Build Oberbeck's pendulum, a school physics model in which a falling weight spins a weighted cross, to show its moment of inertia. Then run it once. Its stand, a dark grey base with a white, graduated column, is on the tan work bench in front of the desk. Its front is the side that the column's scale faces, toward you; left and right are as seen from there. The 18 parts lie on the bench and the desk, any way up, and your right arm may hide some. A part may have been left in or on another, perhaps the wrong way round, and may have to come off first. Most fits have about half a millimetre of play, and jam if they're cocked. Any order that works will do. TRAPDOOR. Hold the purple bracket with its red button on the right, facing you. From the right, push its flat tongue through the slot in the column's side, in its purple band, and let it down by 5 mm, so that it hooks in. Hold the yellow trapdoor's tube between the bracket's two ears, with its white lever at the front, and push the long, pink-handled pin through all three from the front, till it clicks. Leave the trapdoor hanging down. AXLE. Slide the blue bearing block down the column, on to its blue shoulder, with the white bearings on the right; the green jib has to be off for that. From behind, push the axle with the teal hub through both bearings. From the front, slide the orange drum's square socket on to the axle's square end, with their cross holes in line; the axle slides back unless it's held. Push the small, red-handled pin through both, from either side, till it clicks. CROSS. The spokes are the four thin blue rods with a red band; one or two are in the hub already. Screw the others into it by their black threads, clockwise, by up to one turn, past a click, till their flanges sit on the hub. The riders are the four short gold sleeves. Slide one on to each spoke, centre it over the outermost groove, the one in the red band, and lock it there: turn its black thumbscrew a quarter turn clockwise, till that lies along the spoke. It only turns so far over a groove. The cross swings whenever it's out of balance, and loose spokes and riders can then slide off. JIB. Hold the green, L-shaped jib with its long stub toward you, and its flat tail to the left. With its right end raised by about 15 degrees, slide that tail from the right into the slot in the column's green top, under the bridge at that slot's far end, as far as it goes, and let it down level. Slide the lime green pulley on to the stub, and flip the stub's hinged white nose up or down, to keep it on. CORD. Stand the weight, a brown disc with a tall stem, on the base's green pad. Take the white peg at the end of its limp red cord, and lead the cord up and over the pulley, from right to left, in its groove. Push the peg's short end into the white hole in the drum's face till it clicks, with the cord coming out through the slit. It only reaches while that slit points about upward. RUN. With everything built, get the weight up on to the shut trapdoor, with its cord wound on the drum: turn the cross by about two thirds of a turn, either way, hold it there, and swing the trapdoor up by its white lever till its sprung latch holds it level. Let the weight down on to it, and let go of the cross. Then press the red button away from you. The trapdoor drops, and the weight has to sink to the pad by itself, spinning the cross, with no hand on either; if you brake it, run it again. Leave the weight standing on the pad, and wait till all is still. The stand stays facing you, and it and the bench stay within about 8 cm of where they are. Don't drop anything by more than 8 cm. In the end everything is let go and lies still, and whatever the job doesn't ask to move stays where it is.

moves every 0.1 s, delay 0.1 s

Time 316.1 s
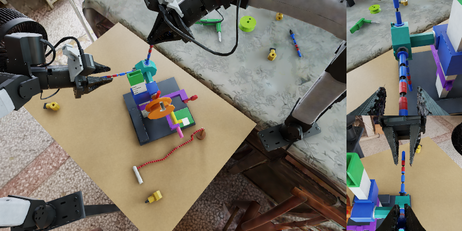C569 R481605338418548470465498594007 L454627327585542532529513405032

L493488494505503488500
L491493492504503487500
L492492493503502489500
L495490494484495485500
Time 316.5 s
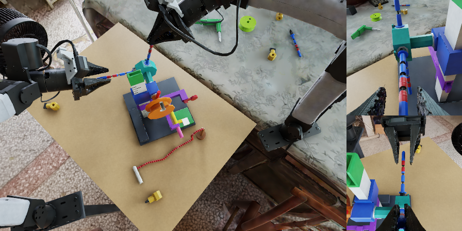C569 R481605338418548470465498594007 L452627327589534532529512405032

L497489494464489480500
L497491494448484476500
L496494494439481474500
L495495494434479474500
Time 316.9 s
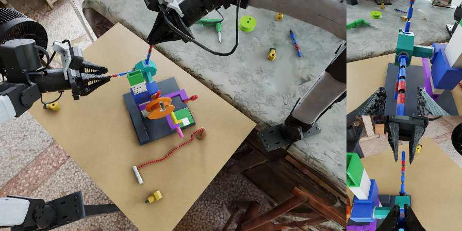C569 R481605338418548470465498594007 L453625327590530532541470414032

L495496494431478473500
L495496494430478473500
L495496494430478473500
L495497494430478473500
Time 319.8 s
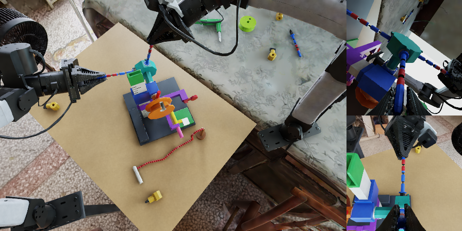C569 R481605338418548470465498594007 L450625326590528534502420560007

L500500500497499498494
L500500500498499499494
L500500500498499499494
hold
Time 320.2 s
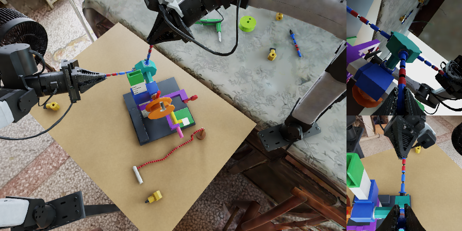C569 R481605338418548470465498594007 L450625326590527535500421562007

hold
hold
hold
L501500500
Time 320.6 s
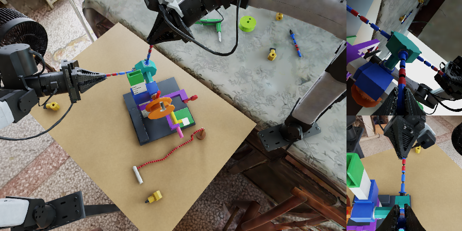C569 R481605338418548470465498594007 L450625326590527535499422562007

L503501501
L504501502522506508494
L505501502543513516494
L506502503561518523494
L506502504570520526494
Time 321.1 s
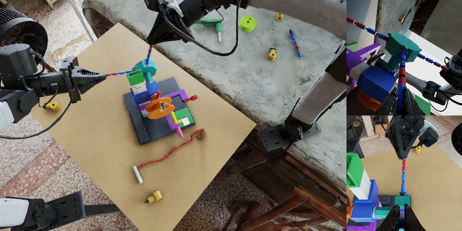C569 R481605338418548470465498594007 L450625326590526535512409539007

L507503505575522528494
L509503506578522529494
L510503506580523529494
L509503506580523529494
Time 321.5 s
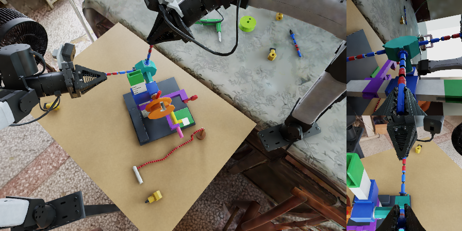C569 R481605338418548470465498594007 L451625326590526534537412470007

L509503506581524530494
L509502506582524530494
L509502506582525530494
L509502505582525529494
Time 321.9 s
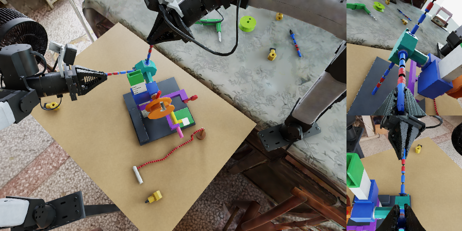C569 R481605338418548470465498594007 L451625326590527534543459419007

L509502505582525529494
L509502505581525529494
L510501505581525529494
L511502505581526529494
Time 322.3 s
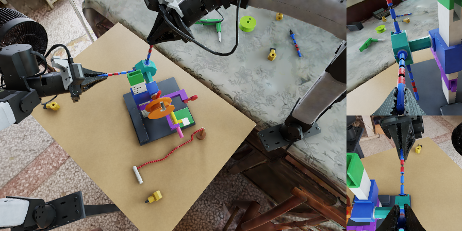C569 R481605338418548470465498594007 L451626326590528534519545413007

L511502505581526529494
L511502504580526529494
L511502504560520522494
L510502504539513514494
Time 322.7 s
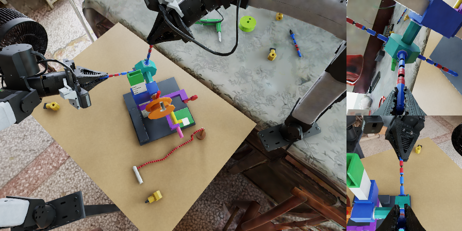C569 R481605338418548470465498594007 L451626326589529534485591461007

L510502504522508508494
L511502504513506504494
L500500500500500500494
L500500500500500500494
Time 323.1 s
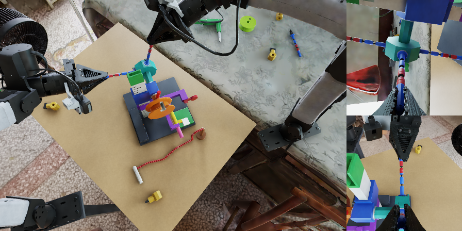C569 R481605338418548470465498594007 L451626326589529534479594475007

hold
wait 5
L503501501497498499527
L505501503495497498526
L507502504493496497519
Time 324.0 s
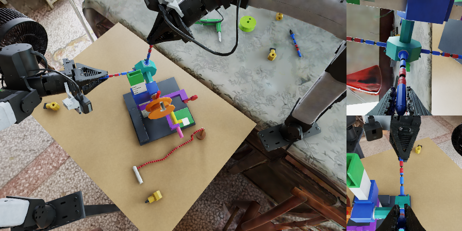C569 R481605338418548470465498594007 L452625327590528534480595476032

L504505503492496498500
L500507502492497499500
L497510501493498500500
L496511499493499501500
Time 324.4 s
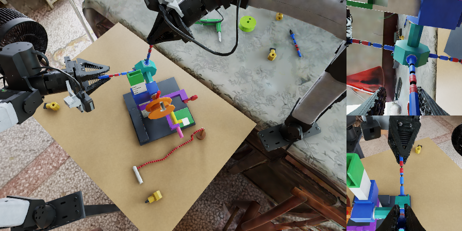C569 R481605338418548470465498594007 L454623327590526534482595475032

L496511499473493493500
L497510499453487485500
L497511499435483478500
L497511499426480475500
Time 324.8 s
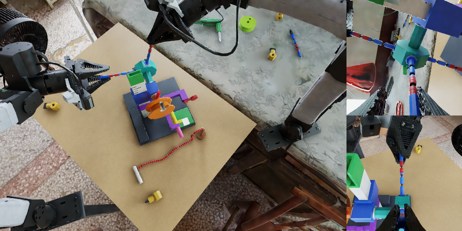C569 R481605338418548470465498594007 L454623327591525534491589456032

L497511499422479473500
L498510498420479472500
L498510498419478472500
L498510498419478472500
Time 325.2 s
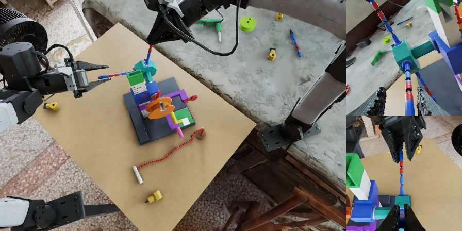C569 R481605338418548470465498594007 L454623327591524534522541412032

L498511498419478472500
L497511499418478472500
L497511499418478472500
L498511499418478472500
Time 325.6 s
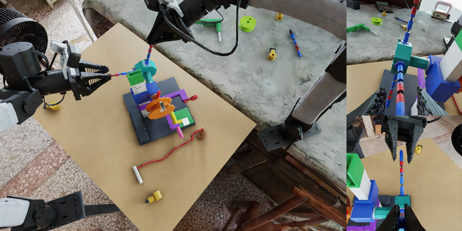C569 R481605338418548470465498594007 L454623327591523535542458419032

L498511499418478472500
L498511499419478472500
L498511499419478472500
L498511499419478472500
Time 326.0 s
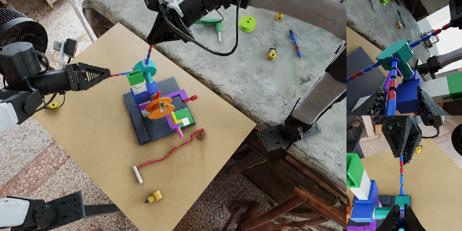C569 R481605338418548470465498594007 L454623327590523536533408478032

L497511499439484480500
L497511499460490488500
L497511499477494494500
L498511498485497497500
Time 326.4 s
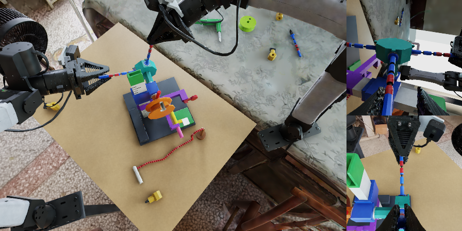C569 R481605338418548470465498594007 L454623327590524537517404520032

L498511498489498499500
L498511499492499500500
L498510499493499500500
L498509499495499501500
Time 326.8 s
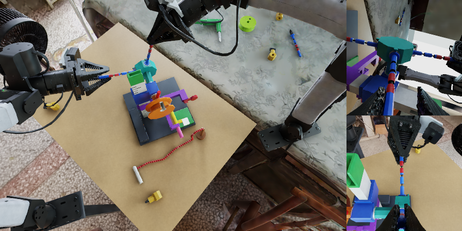C569 R481605338418548470465498594007 L454623327590525536515405529032

L498508500496500501500
L498506500
L498504501
L499499501
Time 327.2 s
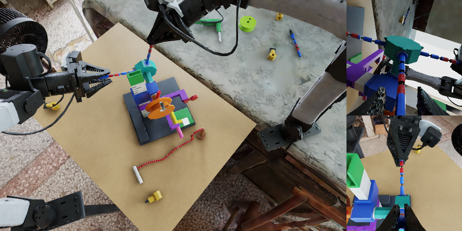C569 R481605338418548470465498594007 L453626327590527535515407534032

L499497501
L500497501
L500497501
L500497501
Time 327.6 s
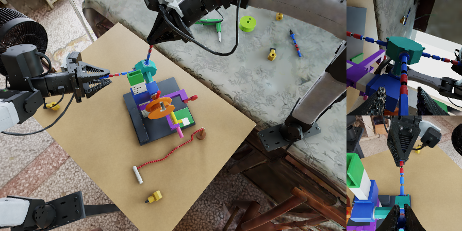C569 R481605338418548470465498594007 L453626327590527535515407533032

L500497501
L500497501
L500497501
L500497501
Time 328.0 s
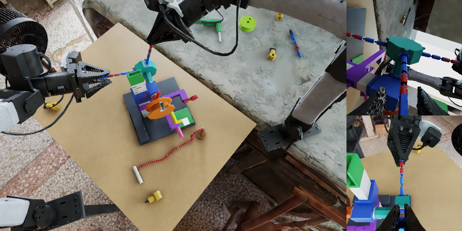C569 R481605338418548470465498594007 L453626327590527535516407533032

L500497501
L501497501
L501497501
L500497501
L500497501
L500497501508502502500
L500497501515504505500
L499497501521505507500
L499497501525506508500
L499497501526507509500
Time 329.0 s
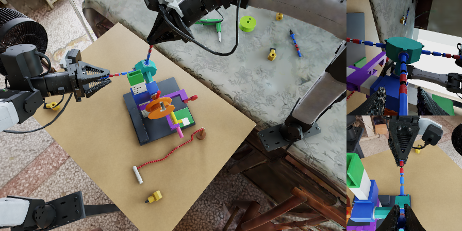C569 R481605338418548470465498594007 L453626327590527535522404518032

L498496501528507510500
L498496501528507510500
L498496500528508510500
L498496500528508510500
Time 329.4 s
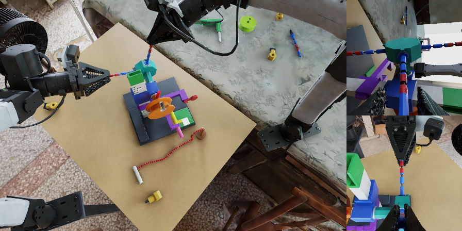C569 R481605338418548470465498594007 L453626327590527535531405492032

L498496500528508510500
L498496500527508510500
L498496499527507510500
L498496499526507510500
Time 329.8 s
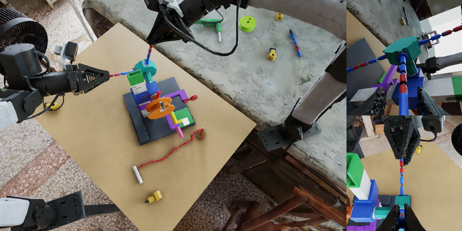C569 R481605338418548470465498594007 L452625327590526535538414466032

L498496498526508510500
L498496498527508510500
L498495498527508510500
L498495498527508509500
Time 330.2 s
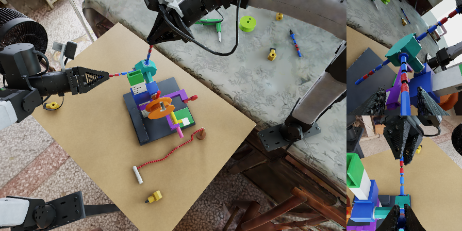C569 R481605338418548470465498594007 L452626327590527535543429444032

L498495498527508509500
L498495498527508509500
L499495498527508510500
L499495498520505507468
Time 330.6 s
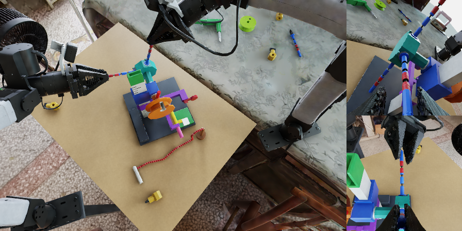C569 R481605338418548470465498594007 L452626327590526534543446427032

L499495498513503504468
L500495498507502502488
L499495499505500501495
L499495499503500501495
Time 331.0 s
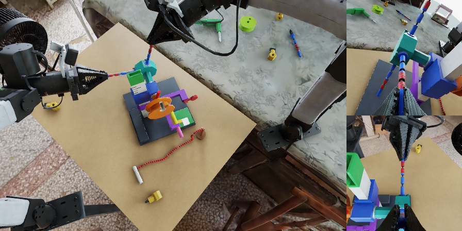C569 R481605338418548470465498594007 L452626326591526534542457420007

L499495499503500501495
L499495499
L499495499
L499495499
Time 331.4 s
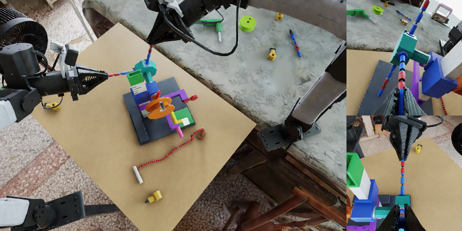C569 R481605338418548470465498594007 L452625326590526534542459419007

L499496499
L500496500
L500497500
L500497500
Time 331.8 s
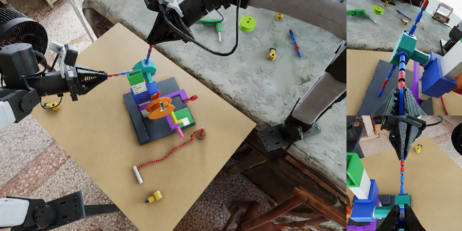C569 R481605338418548470465498594007 L451625326590527534543459419007

L500497500
L500497500
L500497500
L500498500
L500498500
L500498500
L500498500
L500498501
L500498501
L500498500
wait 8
L501499501
L503499501
L504500502520506507495
L505500502540512514495
L506500503558517521495
L508501503568520525495
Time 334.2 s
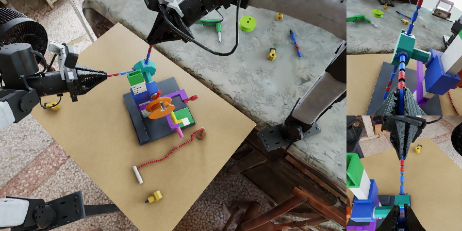C569 R481605338418548470465498594007 L451625326590527534540476412007

L509502504573522527495
L510502505575522528495
L510504505576522529495
L510504506577522529495
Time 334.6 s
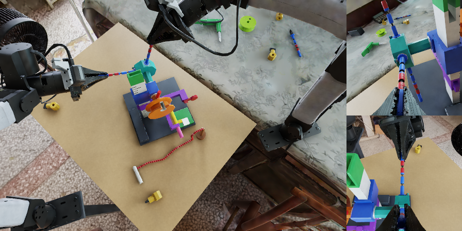C569 R481605338418548470465498594007 L452625326590527533516549415007

L510505507577521529495
L509505508578521529495
L509505508559516522495
L500500500500500500495
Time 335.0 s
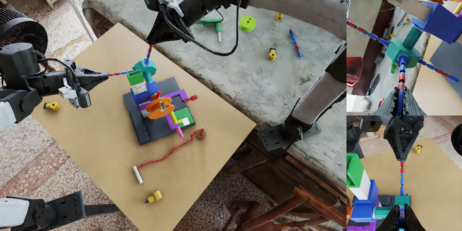C569 R481605338418548470465498594007 L452625325590528532487590458007

L500500500500500500494
hold
L503501499
L503501499
